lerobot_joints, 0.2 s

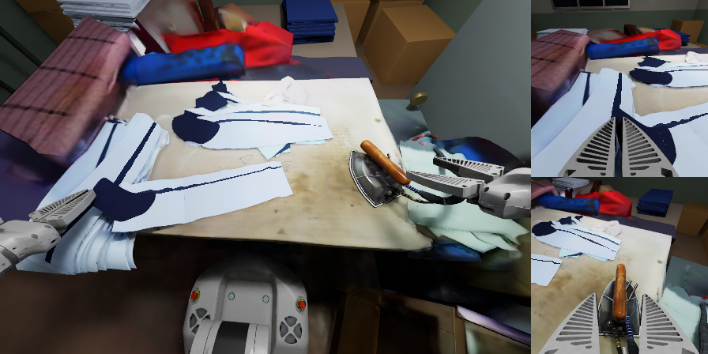R joints -81 -67 38 -100 42 -42 46, 519 -468 172, 65 35 -67, 47 -88 0, 74. L joints 90 11 -37 -147 -21 55 -20, 430 395 125, 84 -3 -54, -4 -100 -2, 9. Camera 290 -116 561, 44 7 -90, 6 -100 -4
{"right_j1.pos": -80.8, "right_j2.pos": -66.7, "right_j3.pos": 38.2, "right_j4.pos": -100.2, "right_j5.pos": 41.8, "right_j6.pos": -41.9, "right_j7.pos": 46.1, "right_grip.pos": 61, "left_j1.pos": 90.4, "left_j2.pos": 11.1, "left_j3.pos": -36.8, "left_j4.pos": -147.5, "left_j5.pos": -20.9, "left_j6.pos": 54.6, "left_j7.pos": -19.9, "left_grip.pos": 7}

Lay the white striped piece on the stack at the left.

{"right_j1.pos": -80.8, "right_j2.pos": -66.7, "right_j3.pos": 38.2, "right_j4.pos": -100.2, "right_j5.pos": 41.8, "right_j6.pos": -41.9, "right_j7.pos": 46.1, "right_grip.pos": 63, "left_j1.pos": 86.2, "left_j2.pos": 17.4, "left_j3.pos": -46.9, "left_j4.pos": -140.1, "left_j5.pos": -25.3, "left_j6.pos": 55.0, "left_j7.pos": -29.5, "left_grip.pos": 0}
